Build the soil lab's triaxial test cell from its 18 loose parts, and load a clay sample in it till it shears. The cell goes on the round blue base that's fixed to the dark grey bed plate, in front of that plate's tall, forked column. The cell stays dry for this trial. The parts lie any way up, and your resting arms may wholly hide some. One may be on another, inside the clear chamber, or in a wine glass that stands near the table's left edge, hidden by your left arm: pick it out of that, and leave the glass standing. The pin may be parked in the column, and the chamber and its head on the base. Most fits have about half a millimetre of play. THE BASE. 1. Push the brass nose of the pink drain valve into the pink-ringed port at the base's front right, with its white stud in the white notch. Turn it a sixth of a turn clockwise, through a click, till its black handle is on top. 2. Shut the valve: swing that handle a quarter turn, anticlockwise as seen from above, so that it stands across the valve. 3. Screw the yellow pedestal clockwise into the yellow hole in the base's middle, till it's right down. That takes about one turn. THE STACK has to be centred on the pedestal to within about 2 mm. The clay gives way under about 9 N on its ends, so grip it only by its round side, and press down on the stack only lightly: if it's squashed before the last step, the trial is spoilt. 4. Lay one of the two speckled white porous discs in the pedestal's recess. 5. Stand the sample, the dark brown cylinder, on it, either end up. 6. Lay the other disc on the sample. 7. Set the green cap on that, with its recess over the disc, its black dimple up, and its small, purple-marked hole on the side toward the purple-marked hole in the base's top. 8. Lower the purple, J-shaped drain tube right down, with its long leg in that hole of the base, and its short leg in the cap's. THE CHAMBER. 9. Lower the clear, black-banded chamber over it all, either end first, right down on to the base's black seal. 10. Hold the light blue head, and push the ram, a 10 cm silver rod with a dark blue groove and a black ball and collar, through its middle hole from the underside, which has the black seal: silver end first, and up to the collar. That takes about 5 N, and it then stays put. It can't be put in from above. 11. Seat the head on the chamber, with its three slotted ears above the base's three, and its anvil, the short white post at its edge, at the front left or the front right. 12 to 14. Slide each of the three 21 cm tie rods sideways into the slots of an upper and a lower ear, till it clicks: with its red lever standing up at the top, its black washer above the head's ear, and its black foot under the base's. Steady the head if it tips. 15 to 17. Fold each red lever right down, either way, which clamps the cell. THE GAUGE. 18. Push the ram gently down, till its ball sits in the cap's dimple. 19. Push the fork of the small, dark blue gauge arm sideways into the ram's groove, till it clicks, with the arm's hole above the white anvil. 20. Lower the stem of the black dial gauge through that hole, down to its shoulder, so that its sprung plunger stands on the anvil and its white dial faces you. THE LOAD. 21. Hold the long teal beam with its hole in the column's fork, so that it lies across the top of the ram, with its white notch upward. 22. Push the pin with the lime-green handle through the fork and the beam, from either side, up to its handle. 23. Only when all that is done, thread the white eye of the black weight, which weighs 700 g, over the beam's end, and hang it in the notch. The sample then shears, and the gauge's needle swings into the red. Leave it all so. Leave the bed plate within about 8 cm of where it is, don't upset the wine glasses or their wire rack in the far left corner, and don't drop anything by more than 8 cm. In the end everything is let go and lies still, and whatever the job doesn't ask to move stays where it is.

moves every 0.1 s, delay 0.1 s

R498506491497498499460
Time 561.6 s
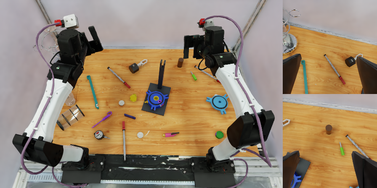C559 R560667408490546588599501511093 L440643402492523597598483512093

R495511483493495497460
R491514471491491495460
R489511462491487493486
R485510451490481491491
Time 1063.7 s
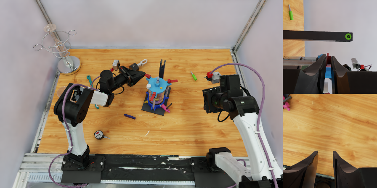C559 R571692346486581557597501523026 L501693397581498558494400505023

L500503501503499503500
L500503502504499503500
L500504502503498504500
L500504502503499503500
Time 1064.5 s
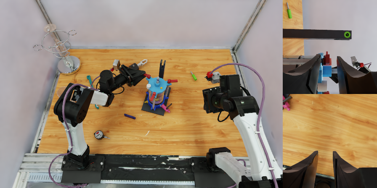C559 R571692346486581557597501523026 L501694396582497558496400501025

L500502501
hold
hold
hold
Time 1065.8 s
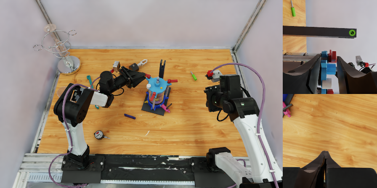C559 R570690350486575565597498524000 L499697393582501557499400503026

R476481536527495503500 L450514481501488518500
R468473539530493506500 L447514480503486524500
R465469540531492508500 L451509479506487528500
R461465539530491510500 L456509477506490531500
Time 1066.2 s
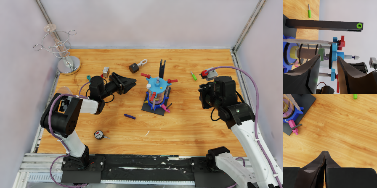C559 R561686357477557579595495531000 L485698386574513566515401502026

R459463538529490512500 L459513477504491533500
R460463536528491514500 L459518476502493534500
R461465535526492514500 L459522475499493535500
R462467534524494514500 L459524473497495535500
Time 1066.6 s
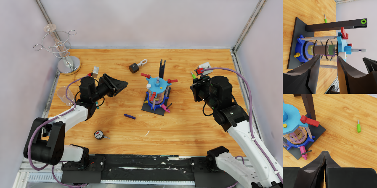C559 R551678367466534588592495538000 L475695381563525573542409495026

R462466533523495515500 L459523473496496536500
R463468532522496515500 L459518473496499537500
R465469532520498515500 L458511474497500537500
R462474530517499513500 L456505474497503538500
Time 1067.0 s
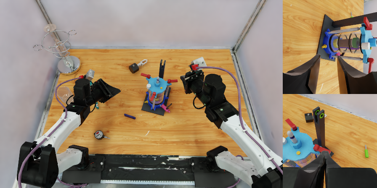C559 R540671375457515589590499543000 L464699373550545574569427497026

R459477529514500512500 L455504471496505539500
R456482524511501509500 L454504469493507540500
R456482521509501508500 L453504466492510540500
R461480515508502507500 L452503464489513539500
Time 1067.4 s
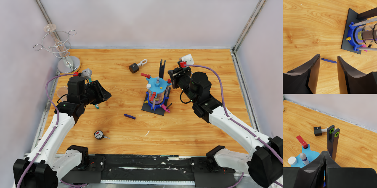C559 R525673382453508588588501547000 L453697367536561571589455493026

R467482510507502506500 L450502462488515538500
R475492503504501503500 L455500461487519533500
R480501499501499501500 L460499461486523529500
R488500500 L463499463487522522500
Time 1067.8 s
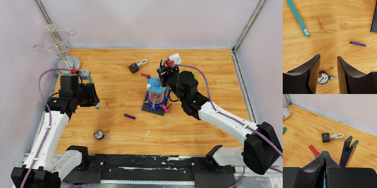C559 R515673383452506587587501548000 L440695359522575562597485483026

R494496502 L465498466488520517500
R497494503 L470498471492515510500
R498493503502501502500 L475496476495511505500
R498493503502501502500 L480495488499505503500
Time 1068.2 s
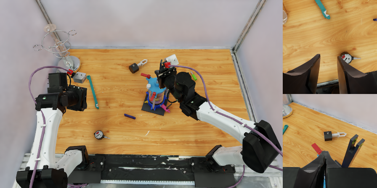C559 R514674382451507587587501549000 L428695351516583553596498473026

R498493503502501502500 L482492497503501502500
R498493503 L491491502504501501500
R498494502 L496492502504501500500
R499495501 L501492502503502499500
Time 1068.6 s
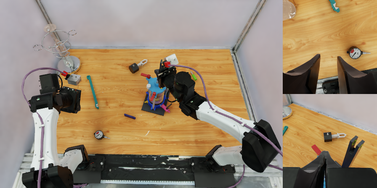C559 R514673383452506587588501548000 L423695350514584552596501474026

R500497501 L502493502503502499500
L502493502503501498500
L502493502503501498500
L502493501503501498500
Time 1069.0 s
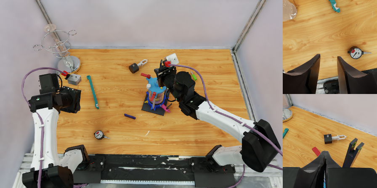C559 R514672383452504588588502548000 L423694351514584553596501473026

L502495501
L502497500
hold
hold
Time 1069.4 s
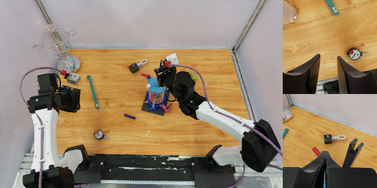C559 R514672383452504588588502548000 L424693351516582555596500472026

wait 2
R499501500501500500500
R499502500502500501500
R501505501
R503508501
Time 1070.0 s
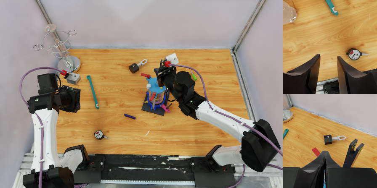C559 R514671384452502588588502548000 L424693351516582555596500472026

R503514500
R502520499
R502524498498500498500
R502524498498500498500
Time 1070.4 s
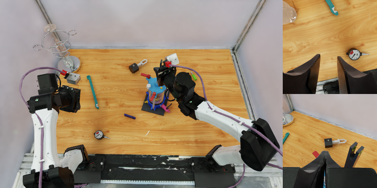C559 R513671384452500588588503548000 L424693351516582555596500472026

R503522498
R502521498
R502522498
R502523498498500498500
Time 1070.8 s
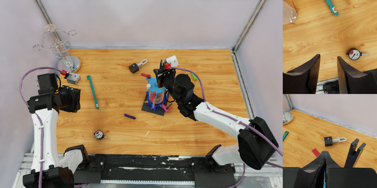C559 R513674384452500588588503548000 L424693351516582555596500472026

R503524497497500497500
R503524497497500497500
R504520497497500497500
R504519497497500497500
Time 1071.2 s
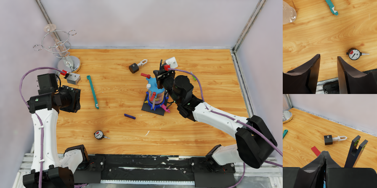C559 R513676384452500588588503548000 L424693351516582555596500472026

R504519497496500497500
R504519497496500497500
R503519497496500497500
R503518497497500497500
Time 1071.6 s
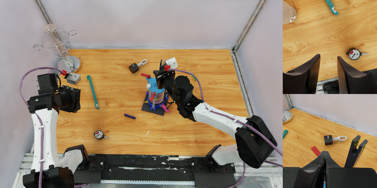C559 R513677384452501588588502548000 L424693351516582555596500472026

R503514498497500497500
R502509499
R501507499
R502507499
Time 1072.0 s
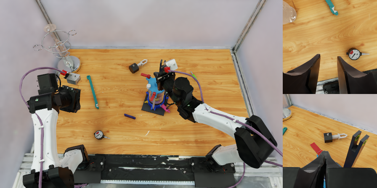C559 R514679384452502588588502548000 L424693351516582555596500472026

R502507499
R501507499
R501507500
R501507500
R501507499
R501507499
R501506499
R501506499
R501506498497500497530
R501506497496499496530
R500498494496497496525
R497474493501496500500
R495449485507492504500
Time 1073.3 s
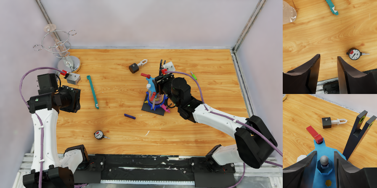C559 R516691381453521586587499549030 L424693351516582555596500472026

R493429477512489507500
R488423467515483506500
R482428459515479504500
R476448458510477496500
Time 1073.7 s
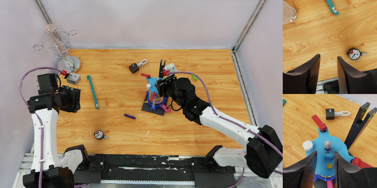C559 R518684372446523581582497557030 L424693351516582555596500472026

R469465458506476490500
R470476468502480484500
R475482477500485481500
R476485483497488479500
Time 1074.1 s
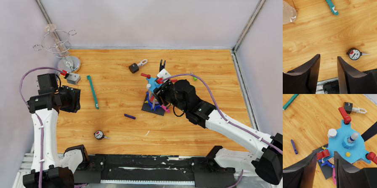C559 R512684360436539566567487573030 L424693351516582555596500472026

R476490486495489479500
R475493486492489479500
R475495487490490479500
R474496487488490480500
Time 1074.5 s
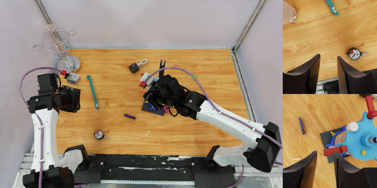C559 R507689353444566550553483583030 L424693351516582555596500472026

R472499487486490482500
R471503487485491482500
R470506488484492483500
R466510490484493484500
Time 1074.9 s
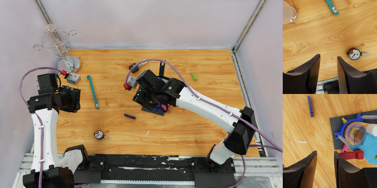C559 R501694350463587531543487589030 L424693351516582555596500472026

R465514491484494486500
R463520494485495488500
R461525496486497490500
R458532500489498494500
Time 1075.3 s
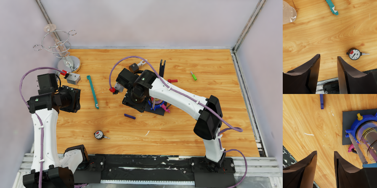C559 R494704349483598511537496593030 L424693351516582555596500472026

R456538504492499497500
R450540512498499504500
R442539521503499510500
R445532524506499513500
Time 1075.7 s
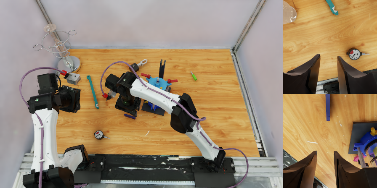C559 R488720351496600500536502593030 L424693351516582555596500472026

R447525526508500515500
R460515518507500513500
R470507513506500510500
R473498510506499510500
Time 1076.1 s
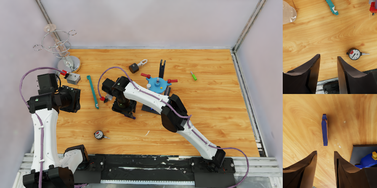C559 R483730353496600500536502593030 L424693351516582555596500472026

R473495510506499511500
R473494510506499511500
R473493510506500511500
R473493510506500511500
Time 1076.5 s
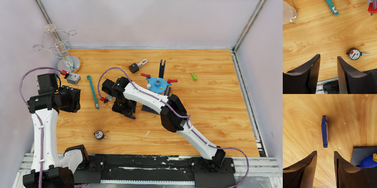C559 R484730353496600500536502593030 L424693351516582555596500472026

R473493510506500511500
R475494510506500510500
R479496507505500509500
R485499504503500506500
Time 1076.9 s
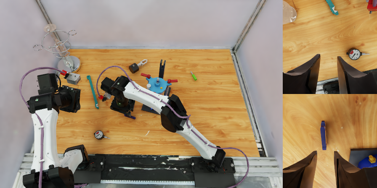C559 R480729356490599504536500593030 L424693351516582555596500472026

R490501501502500504500
R496501500
hold
R502501499
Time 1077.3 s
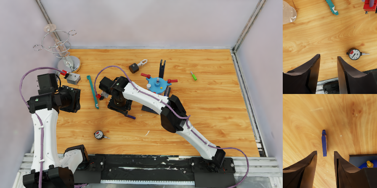C559 R476729357486599506536499593030 L424693351516582555596500472026

R504501498
R504499498
R503499498
R502497499
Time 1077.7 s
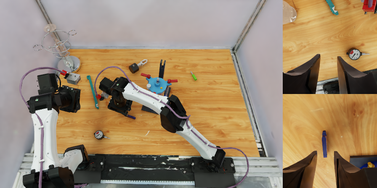C559 R477730356487599505536500593030 L424693351516582555596500472026

R501496500
R501496500
R501496500
R501496500
R501496500
R501496500
R501496500
R500496500
R500496500
R493510501501499502500
R485523503502499504500
R489530501501499502500
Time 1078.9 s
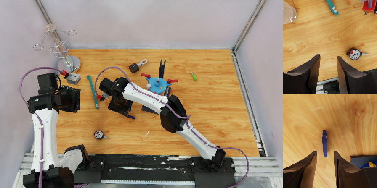C559 R477732356487599505536500593030 L424693351516582555596500472026

R492531499500499500500
R494523499
R494518500
R495517500
